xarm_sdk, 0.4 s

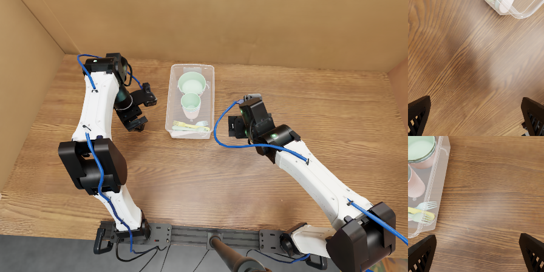R 373 -79 184, 63 9 -77, 14 -99 0, 90. L 358 303 172, -6 -4 -100, -77 -63 7, 93. Camera 29 50 862, 38 1 -92, 6 -100 1
right.set_servo_cartesian([373.1, -78.8, 183.7, 179.9, -39.5, 8.1])
right.set_gripper_position(813)
left.set_servo_cartesian([358.4, 302.8, 171.7, 175.9, 0.3, -50.9])
left.set_gripper_position(843)

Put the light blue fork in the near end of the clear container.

right.set_gripper_position(817)
left.set_servo_cartesian([356.5, 303.8, 181.8, 177.3, -0.6, -50.6])
left.set_gripper_position(849)
